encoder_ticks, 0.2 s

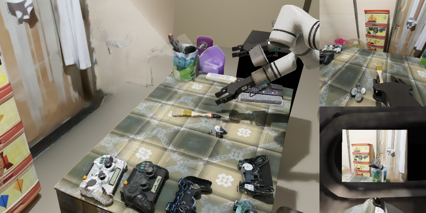R joints -9 121 -57 -103 -103 -59 117, 433 -318 145, 92 27 -27, 28 -96 0, 66. L joints -108 -120 163 77 132 101 -325, 392 13 88, 77 27 -58, 33 -94 0, 45. Camera 146 961 634, 39 -76 -52, -89 -46 0
1949,3419,1403,875,878,1380,3380,66,825,687,3897,2927,3548,3192,-1652,45

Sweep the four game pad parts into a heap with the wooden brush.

1949,3419,1403,875,878,1380,3380,66,803,727,3867,2969,3528,3223,-1643,45
